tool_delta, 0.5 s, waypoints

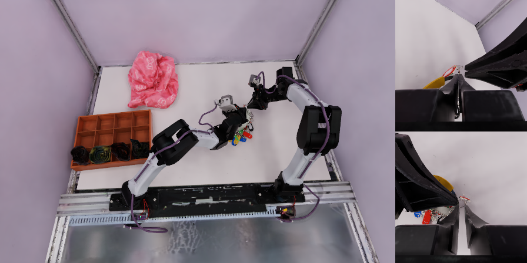R 237 839 581, -78 59 22, 29 3 96, 12. L 212 853 568, 37 11 92, 72 -66 -21, 2. Camera 947, 0 89 47, 100 0 0

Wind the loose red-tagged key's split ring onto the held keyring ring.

R501502498499500500499 L496499499501499501498
